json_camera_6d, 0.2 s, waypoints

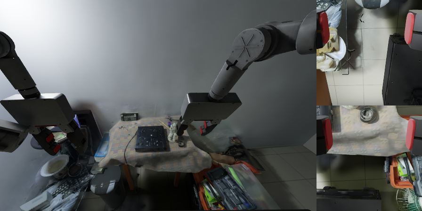R 178 141 581, -1 59 81, 100 0 1, 106. L -428 212 518, 1 85 52, 100 -1 0, 106. Base. Head 0 32. Camera 658, 1 -84 -54
{"right": {"position": [0.178, 0.141, 0.581], "rotation": [-0.008, -0.810, 0.586, 1.000, -0.001, 0.014], "gripper": 0.106}, "left": {"position": [-0.428, 0.212, 0.518], "rotation": [-0.010, -0.524, 0.852, 1.000, -0.014, 0.003], "gripper": 0.106}, "base": [0.000, 0.000, 0.000], "head": [0.000, 0.556]}

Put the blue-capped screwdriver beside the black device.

{"right": {"position": [0.178, 0.141, 0.581], "rotation": [-0.009, -0.810, 0.586, 1.000, -0.001, 0.014], "gripper": 0.106}, "left": {"position": [-0.428, 0.212, 0.518], "rotation": [-0.008, -0.523, 0.852, 1.000, -0.013, 0.001], "gripper": 0.106}, "base": [0.010, 0.001, 0.000], "head": [0.000, 0.556]}
